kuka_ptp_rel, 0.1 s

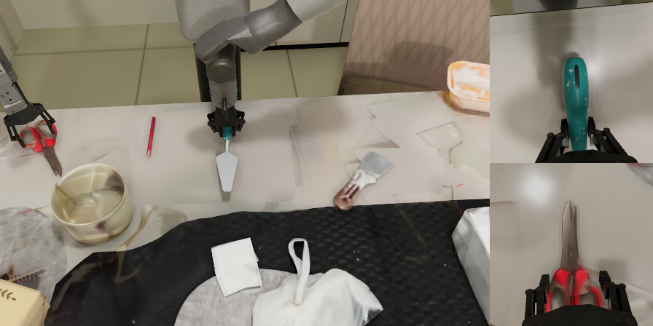R joints -66 64 42 -109 31 40 40, 262 -443 53, 28 18 -94, 55 -84 0, 64. L joints -96 10 129 -101 -6 -7 -53, 255 14 22, -18 1 -98, 1 100 1, 23. Camera 965 24 771, -63 3 -78, 6 100 -1

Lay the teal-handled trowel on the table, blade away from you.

R: GRIP(63.7)
L: PTP_REL {A1 0.07, A2 0.01, A3 -0.01, A4 0.04, A5 0.11, A6 0.04, A7 -0.02}
L: GRIP(0.0)
